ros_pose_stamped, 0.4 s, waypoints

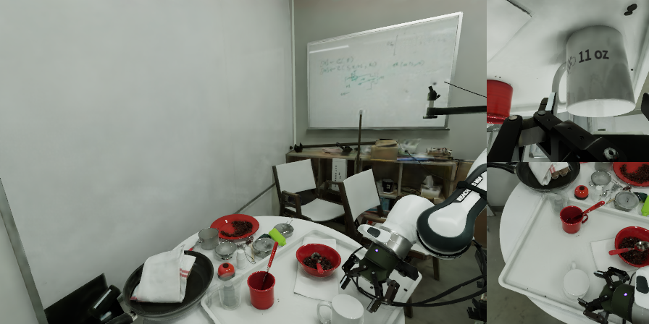R 467 -39 101, 38 61 -70, -85 53 0, 84. Camera 396 561 647, 55 -80 -24, -83 -55 -6
pose: {position: {x: 0.4673, y: -0.0386, z: 0.1008}, orientation: {x: -0.447, y: 0.806, z: 0.188, w: 0.339}}
gripper: {position: 0.0836}

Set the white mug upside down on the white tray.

pose: {position: {x: 0.4464, y: -0.0583, z: 0.1579}, orientation: {x: -0.457, y: 0.803, z: 0.191, w: 0.331}}
